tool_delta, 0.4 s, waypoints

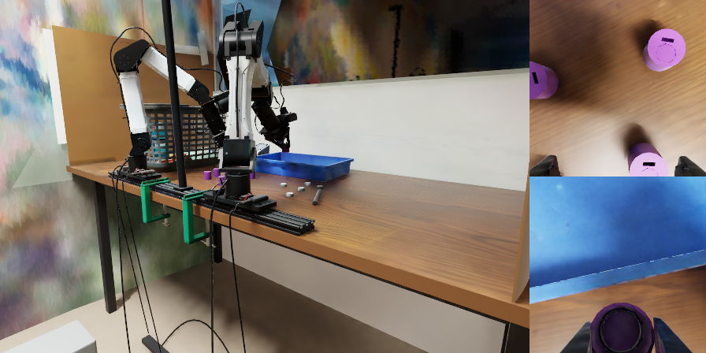R 73 113 1145, 49 78 39, 65 -2 -76, 26. L -130 145 1174, 41 90 14, 33 0 -94, 52. Camera 242, 0 20 98, 100 0 0

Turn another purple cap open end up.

R579440548519501479494 L539524537497500506501
